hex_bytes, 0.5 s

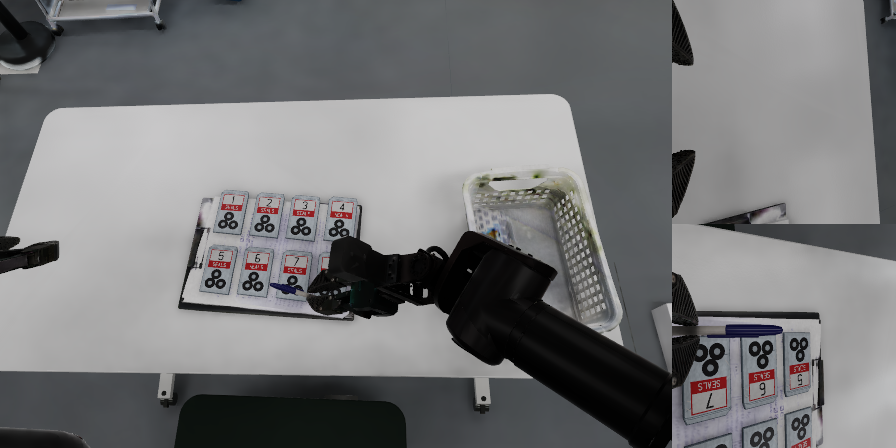R -91 767 216, -74 67 11, 14 -1 99, 8. L -531 674 284, 7 82 56, 99 0 -12, 64. Camera 858, -6 91 41, 100 7 0

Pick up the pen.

7D87FC8167FC8AA7FCFFF800800800800800800537
